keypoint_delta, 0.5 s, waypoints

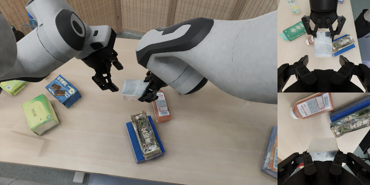R 14 640 422, -50 87 6, -13 0 -99, 51. L -72 575 431, 50 87 -6, -12 0 -99, 85. Camera 812, 0 84 55, 100 0 0

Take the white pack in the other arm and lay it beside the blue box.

R499502502496500460506500539 L535568499500499495502499504
